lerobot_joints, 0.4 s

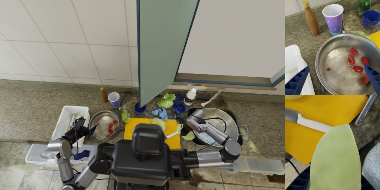R joints -29 -102 23 -129 83 -79 87, 257 -331 129, 1 2 -100, 72 -69 -1, 56. L joints 34 38 72 -131 -74 -81 -55, 247 412 238, 77 -31 -56, -39 -92 -3, 102. Camera -148 -8 1296, 54 3 -84, 7 -100 1
{"right_j1.pos": -29.3, "right_j2.pos": -101.6, "right_j3.pos": 22.9, "right_j4.pos": -129.2, "right_j5.pos": 82.8, "right_j6.pos": -79.5, "right_j7.pos": 87.1, "right_grip.pos": 55, "left_j1.pos": 33.6, "left_j2.pos": 38.1, "left_j3.pos": 72.4, "left_j4.pos": -130.8, "left_j5.pos": -74.2, "left_j6.pos": -81.0, "left_j7.pos": -54.6, "left_grip.pos": 100}

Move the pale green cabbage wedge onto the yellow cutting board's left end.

{"right_j1.pos": -67.7, "right_j2.pos": -96.7, "right_j3.pos": 44.0, "right_j4.pos": -128.1, "right_j5.pos": 73.9, "right_j6.pos": -89.4, "right_j7.pos": 96.2, "right_grip.pos": 16, "left_j1.pos": 33.6, "left_j2.pos": 38.1, "left_j3.pos": 72.4, "left_j4.pos": -130.8, "left_j5.pos": -74.2, "left_j6.pos": -81.0, "left_j7.pos": -54.6, "left_grip.pos": 100}
